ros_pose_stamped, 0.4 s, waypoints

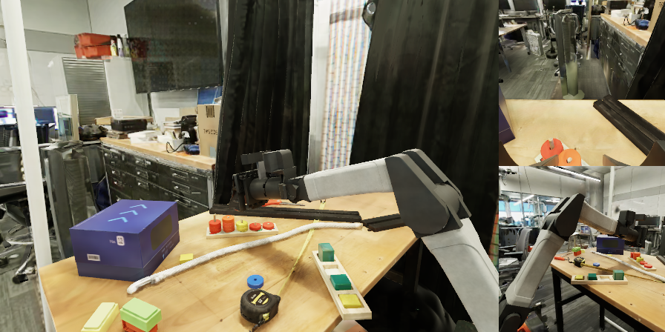R 647 -6 98, 97 4 -23, 3 -100 -2, 51. Camera 67 476 393, 72 -66 -23, -68 -73 -2
pose: {position: {x: 0.6469, y: -0.0063, z: 0.0981}, orientation: {x: -0.785, y: -0.005, z: -0.619, w: 0.020}}
gripper: {position: 0.0510}

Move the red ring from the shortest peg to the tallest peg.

pose: {position: {x: 0.5663, y: -0.0773, z: 0.0559}, orientation: {x: -0.797, y: -0.072, z: -0.597, w: 0.047}}
gripper: {position: 0.0504}
